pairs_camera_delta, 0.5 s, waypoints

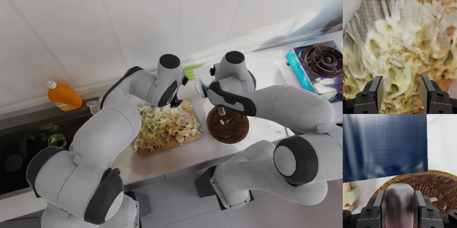R 237 -85 1101, 2 38 93, 98 -18 6, 26. L -15 -54 1026, -3 37 93, 82 54 -19, 36. Camera 1372, 0 -38 -93

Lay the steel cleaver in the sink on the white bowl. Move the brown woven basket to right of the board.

R: position x=-199 y=+59 z=-28 rotation rx=-0.5 ry=-3.3 rz=-5.6 grip=-26 | L: position x=-187 y=+42 z=-56 rotation rx=-0.7 ry=+7.6 rz=+13.4 grip=+1
